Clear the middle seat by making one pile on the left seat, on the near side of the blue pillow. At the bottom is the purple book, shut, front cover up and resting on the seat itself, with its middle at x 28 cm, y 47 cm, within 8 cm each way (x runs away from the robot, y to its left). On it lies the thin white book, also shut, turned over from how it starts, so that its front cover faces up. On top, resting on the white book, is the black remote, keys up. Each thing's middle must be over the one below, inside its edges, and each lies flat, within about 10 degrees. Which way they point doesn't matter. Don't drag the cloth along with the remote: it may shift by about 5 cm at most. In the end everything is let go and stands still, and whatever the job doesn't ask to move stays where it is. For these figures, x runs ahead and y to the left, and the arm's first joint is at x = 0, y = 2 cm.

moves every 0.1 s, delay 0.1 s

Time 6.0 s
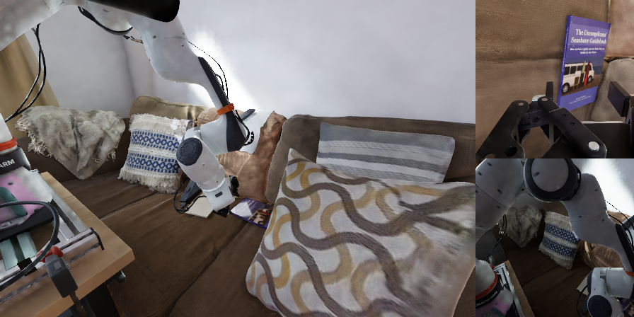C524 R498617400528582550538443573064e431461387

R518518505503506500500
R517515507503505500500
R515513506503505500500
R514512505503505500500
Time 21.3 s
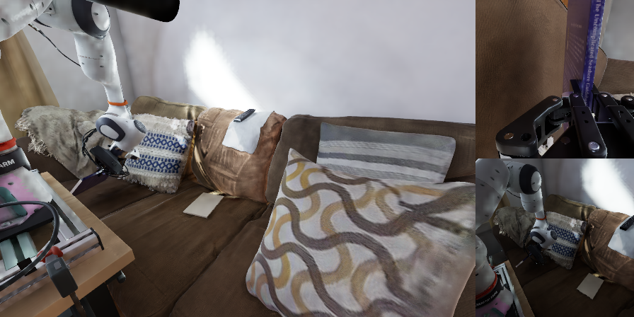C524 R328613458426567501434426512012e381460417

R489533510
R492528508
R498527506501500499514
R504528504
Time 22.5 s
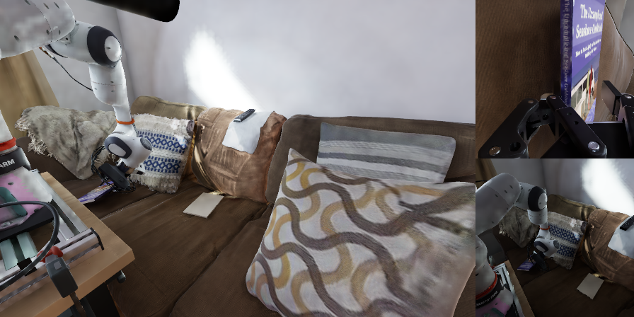C524 R334635458427568500432428514050e383478421

R530501501
R535485500
R541465500502500501507
R545448498502499501507
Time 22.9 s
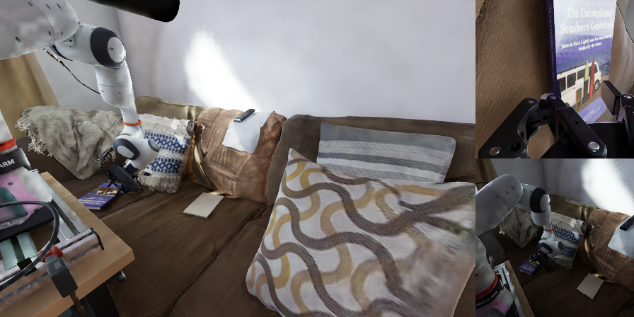C524 R344633459427568502433427514051e387477420

R544442494501499500509
R540441491
R524458489
R509476489
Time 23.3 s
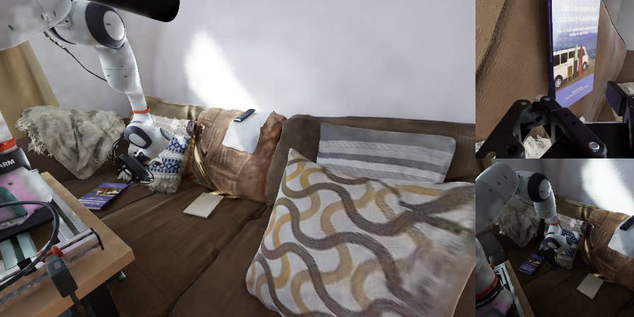C524 R358617461426567503433426512060e392466416

R499492489
R494501490e501498499
R495504492
R495504495
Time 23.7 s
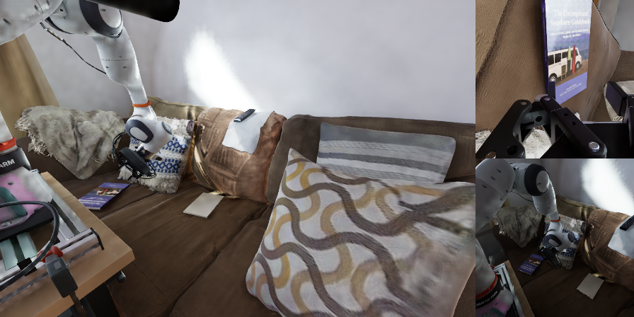C524 R358614458426567502433426512060e392461415

R497504498
R500504500
R501503501
R501502501
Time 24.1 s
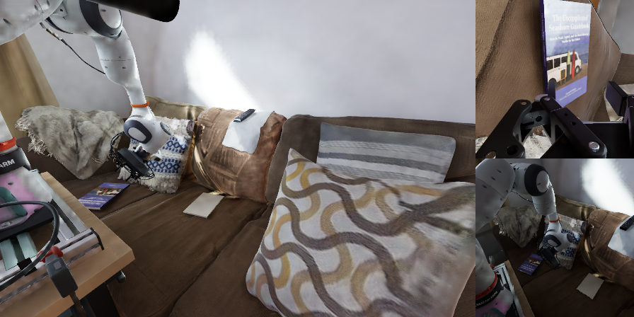C524 R357615458426568501433427512060e392461415

R501502501
hold
hold
hold
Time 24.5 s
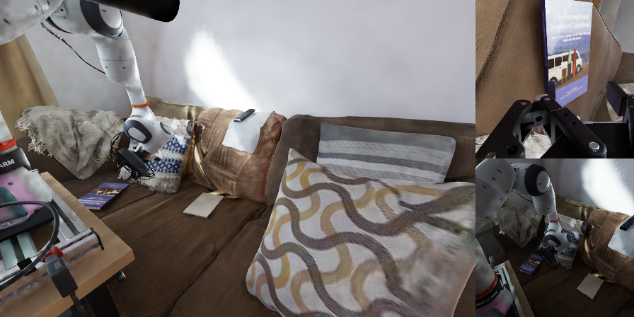C524 R358615458427568502433427512060e393461414

hold
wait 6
R511501500498500496500
R521501499496500491500
R535501499493501485500
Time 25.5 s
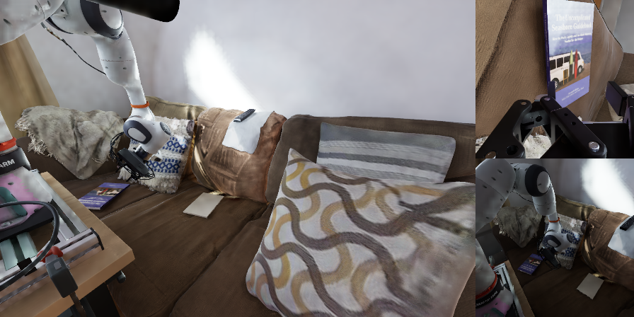C524 R359616457428570501431429514060e392460414

R545498499491501481500
R535494500493500484500
R536492502493500482500
R538492502492500480500
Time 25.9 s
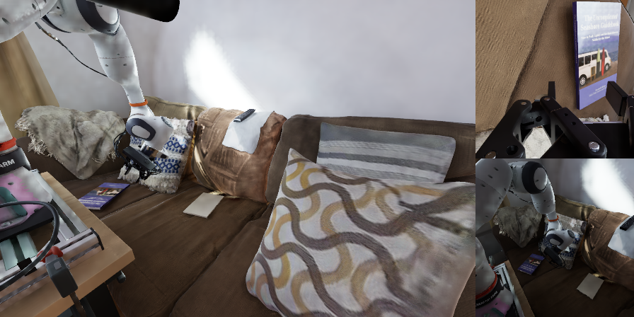C524 R371617457440580496421442519060e389459415

R533492500493500483500
R536492500493500482500
R540492501493500480500
R534492501494500483500
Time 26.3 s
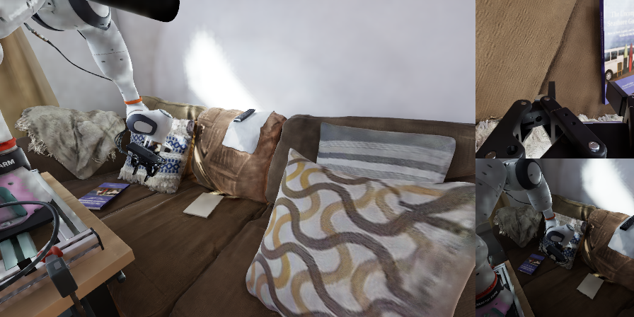C524 R382618457456589489412459523060e382457415

R536492503494500482500
R539492505494500480500
R534493505495500483500
R537494507496500481500
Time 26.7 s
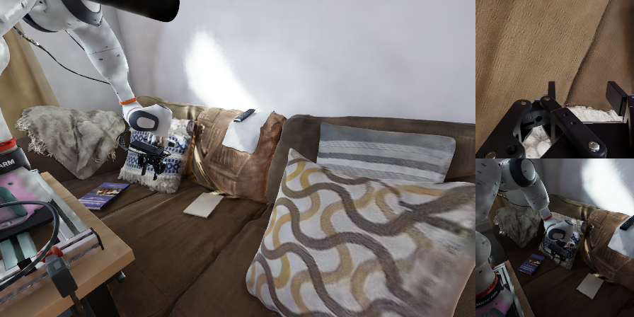C524 R393617457473595484406477524060e376456416

R541497508496500479500
R535499507496500483500
R538501507496499481500e475514505
R542503509497499479500
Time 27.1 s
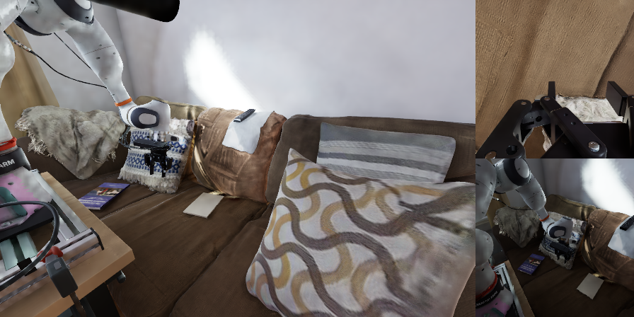C524 R403616458489597480403494524060e369458417

R536503508498499482500
R539504509498500480500
R543504510498500478500
R536503509498500481500
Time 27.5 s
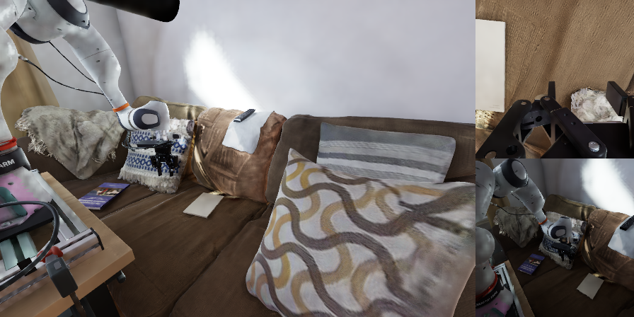C524 R414617459507597478404513524060e363462418

R538505510499499479500
R540507511499499478500
R535505510499500481500
R534507509499500481500
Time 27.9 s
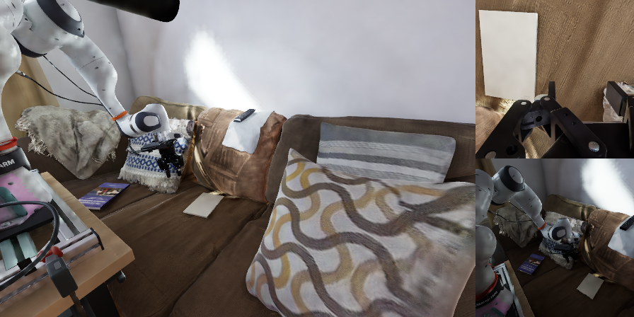C524 R424619460525594476408530524060e356470419

R531508509500500483500
R529507509500499483500
R526506509500499485500
R520503509501499488500
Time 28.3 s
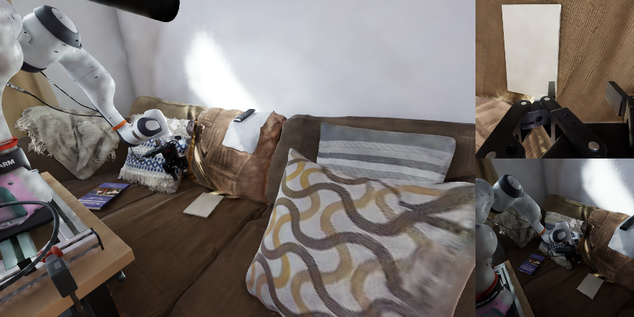C524 R431622460537589475413543524060e351479420

R516502509501499490500
R514500509501499491500
R514499509501500492500
R513499509501500492500
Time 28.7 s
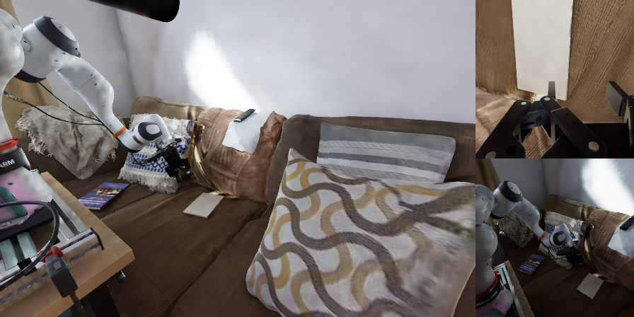C524 R435624460544586475416549524060e348485420

R513500508501500492500
R512500508500499492500
R510498508500499493500
R507496509500499495500
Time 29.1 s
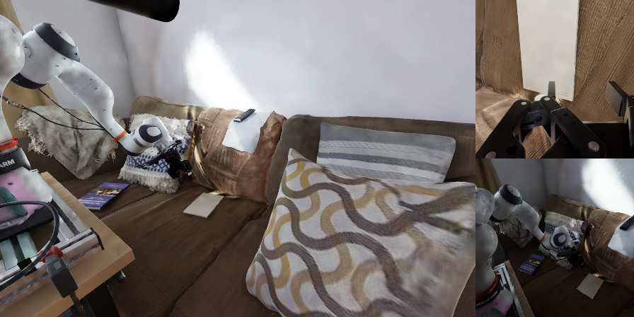C524 R437626459548584475419553525060e347488420

R505495509501499496500
R504493509501499497500
R503492508
R503492508
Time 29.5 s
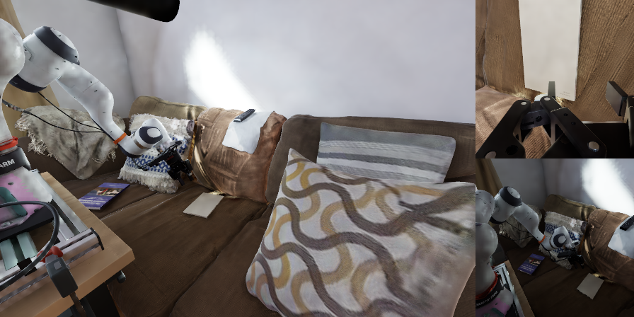C524 R438626460549583475420555524060e346490420

R502494507
R501496504
hold
hold
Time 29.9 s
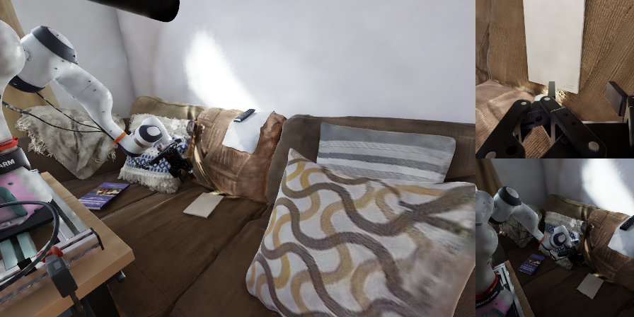C524 R439624462551583477421556524060e345490419

R500501498
hold
hold
hold
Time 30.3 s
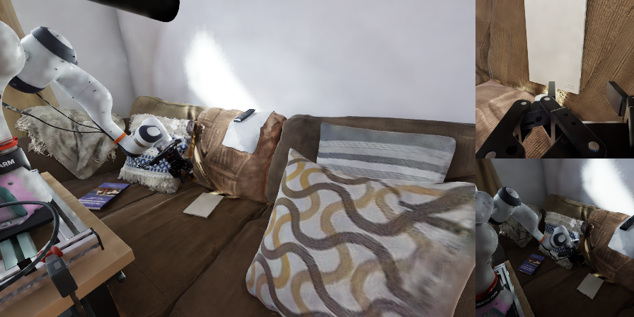C524 R439625462552582476421556524060e345491419

hold
R506511495
R514522490
R521533485500501500500
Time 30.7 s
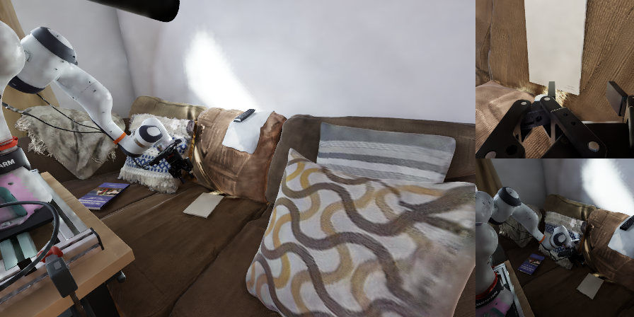C524 R440625461552582475421557523060e346493419

R526542484
R523541488501500500500
R520542492
R517541495e530526502
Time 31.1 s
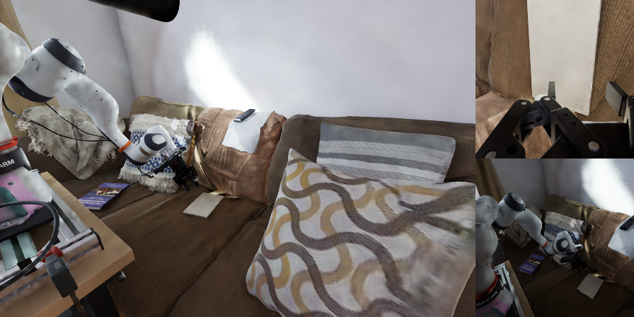C524 R447635454553580472422559523060e351500420

R513539496503499501500e530522502
R512537495503499502500
R514531493502498499495
R516526492500498495495
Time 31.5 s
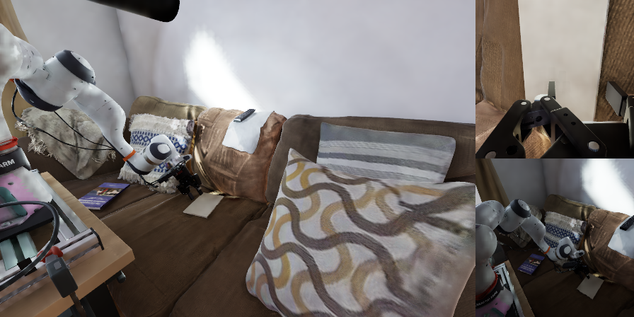C524 R451644451553580473423559523059e355507420

R515526490499498493493
R514530486498498492500e507533491
R510535482498498493495e509532491
R509539477498498495500
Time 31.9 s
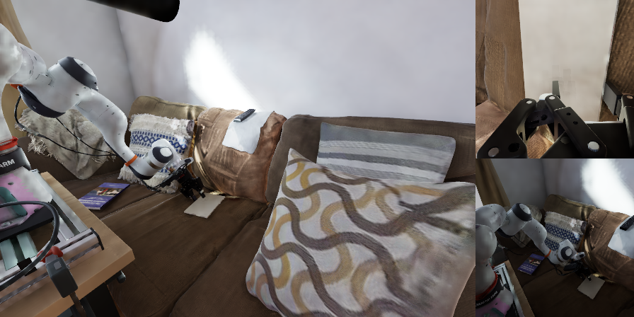C524 R454646451559576473427564522052e356511419

R512538476498499497492
R515537474498499499494
R517535473498499499490e525522496
R517537469499500500495e528519497
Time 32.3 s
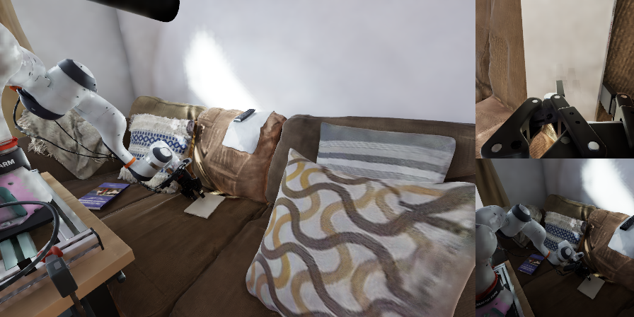C524 R454646452562574473429567521043e357512418

R517540467499500502491
R514536469500501503500
R506534471499501504462
R502534472499501504466
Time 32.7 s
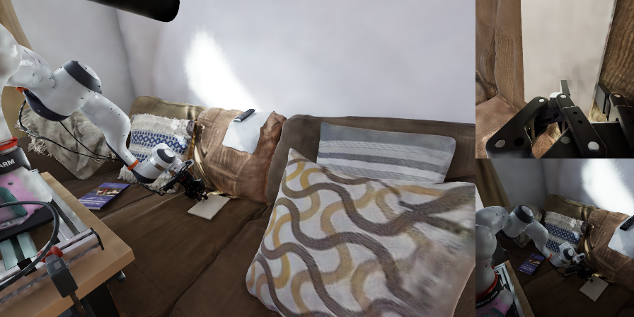C524 R459647451564572474430569521031e360513419

R499533473499501504469
R497532476499501504479
R495531477500501505481
R495531477500501505481
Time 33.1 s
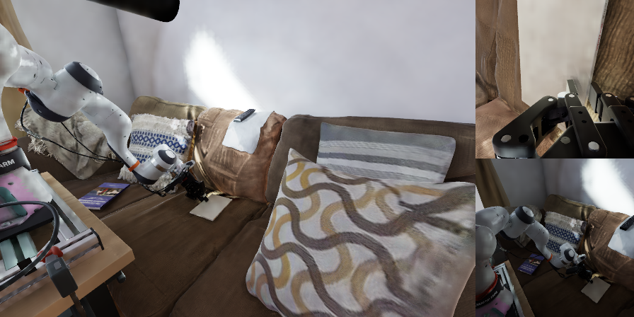C524 R460648450564572473431569520019e360513419

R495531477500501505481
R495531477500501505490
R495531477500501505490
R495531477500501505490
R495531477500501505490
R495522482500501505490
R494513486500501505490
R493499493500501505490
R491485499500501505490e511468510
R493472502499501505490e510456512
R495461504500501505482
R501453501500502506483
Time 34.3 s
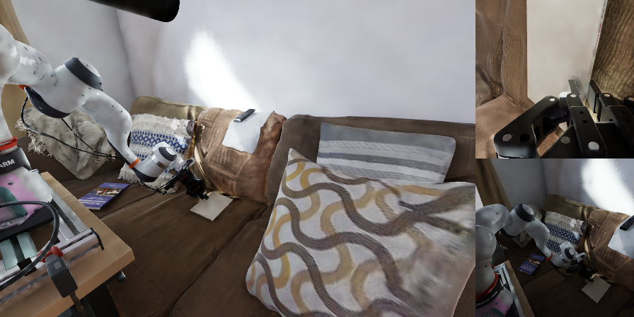C524 R461642451565571473431570519014e361508420

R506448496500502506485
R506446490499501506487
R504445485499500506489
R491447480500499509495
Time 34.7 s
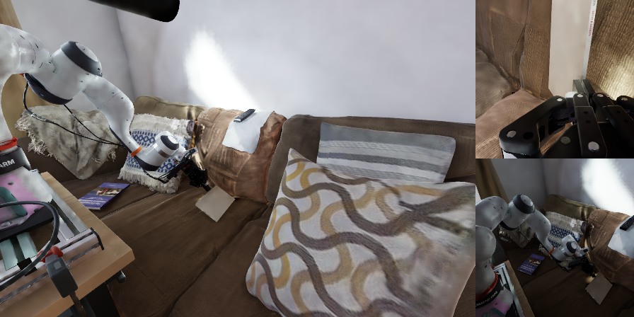C524 R466628452564572472432570522000e362497422

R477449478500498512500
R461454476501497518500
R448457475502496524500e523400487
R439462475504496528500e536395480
